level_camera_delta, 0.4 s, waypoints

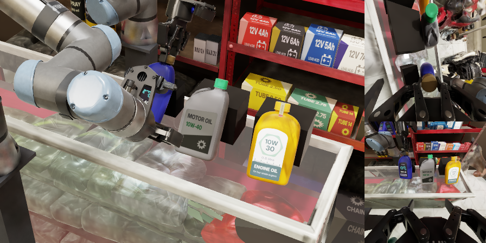R -32 665 814, 29 74 60, 90 0 -44, 87. L -17 708 1202, -23 84 -49, -51 -53 -68, 43. Camera 894, 2 61 79, 100 -3 0

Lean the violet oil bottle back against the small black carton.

R500500500500500500501 L504503498500500500460
